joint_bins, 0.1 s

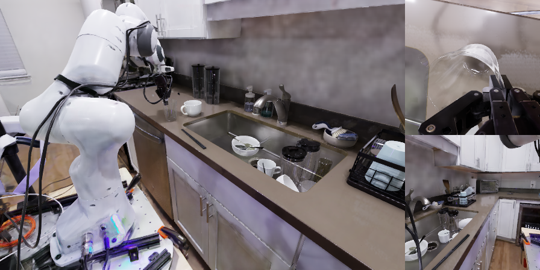R joints 44 43 11 -71 -17 106 48, 477 532 98, 3 -18 -98, -19 96 -19, 7. Camera -20 -506 458, 53 72 -46, 80 -60 -2

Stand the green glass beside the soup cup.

129 129 128 130 128 127 129 0
